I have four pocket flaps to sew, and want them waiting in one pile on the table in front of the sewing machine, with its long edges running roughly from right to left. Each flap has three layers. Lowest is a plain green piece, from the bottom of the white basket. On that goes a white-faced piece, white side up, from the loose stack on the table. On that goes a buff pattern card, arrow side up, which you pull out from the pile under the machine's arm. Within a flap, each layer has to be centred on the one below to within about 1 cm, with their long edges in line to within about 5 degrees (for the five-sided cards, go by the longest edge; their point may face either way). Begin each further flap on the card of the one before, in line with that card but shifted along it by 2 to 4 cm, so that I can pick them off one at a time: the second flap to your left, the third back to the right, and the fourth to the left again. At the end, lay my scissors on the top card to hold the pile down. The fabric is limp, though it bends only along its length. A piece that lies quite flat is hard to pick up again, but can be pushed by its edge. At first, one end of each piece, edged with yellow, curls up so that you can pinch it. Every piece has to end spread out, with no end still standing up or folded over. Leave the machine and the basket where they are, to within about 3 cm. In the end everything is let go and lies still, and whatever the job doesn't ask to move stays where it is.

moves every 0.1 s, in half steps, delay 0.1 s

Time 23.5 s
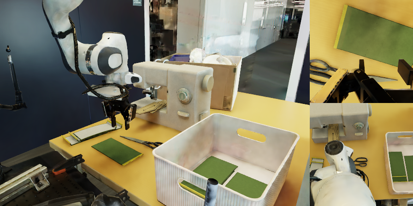C520 R465598461502600501406501535056e424456381

R476514596496446503500
R478518596496446503500
R476518598496444503500
R477518600498444504500
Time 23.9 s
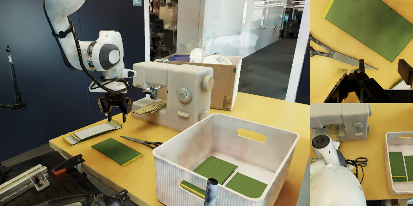C520 R460598473502600501400502507056e425459386

R477518600498446504500
R477518600496446503500
R475518600496446503500
R475518602496446503500
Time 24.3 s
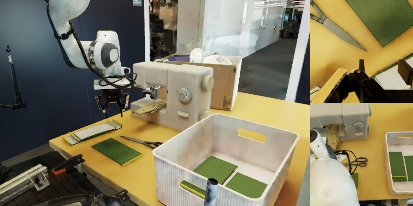C520 R455598485502600501402502479056e427465392

R475518602498446504500
R477518600497448506500
R488518575497464506500
R491520569498468504500
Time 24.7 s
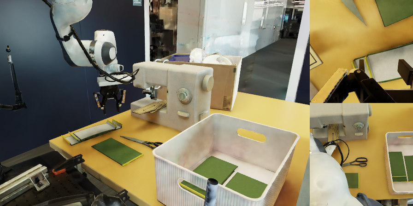C520 R450598498501600501411502455056e428471398

R494518564498468504500
R490518561496468503500
R491516551496476503500
R497524542498484504500
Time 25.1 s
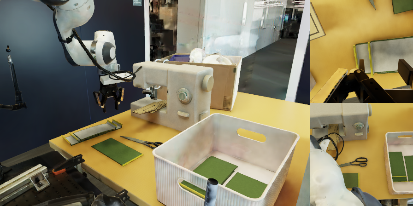C520 R448599505502600501419502442056e429475402

R500530532498488504500
R503532525498490504500
R503532521498492504500
R503530521498494504500
